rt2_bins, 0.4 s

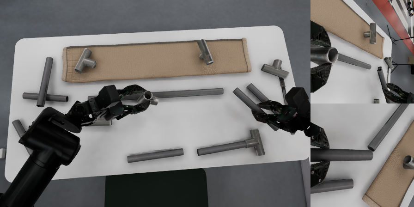R 468 -377 61, 39 36 -85, 69 -73 1, 26. L 505 50 130, 35 -77 -54, -92 -38 -5, 32. Camera 318 39 842, 22 -3 -97, -2 -100 3

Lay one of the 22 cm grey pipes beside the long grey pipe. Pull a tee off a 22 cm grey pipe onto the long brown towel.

0 131 158 128 126 126 158 255 152 147 127 174 126 103 255
